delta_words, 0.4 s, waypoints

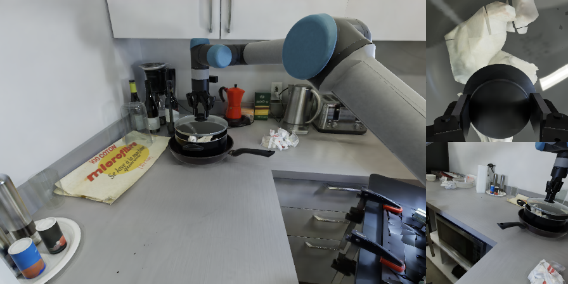R -52 308 881, 0 100 0, 90 0 -45, 43. Camera 504, 0 45 89, 100 -1 0

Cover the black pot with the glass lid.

R down 11 tipaway 0 close 40
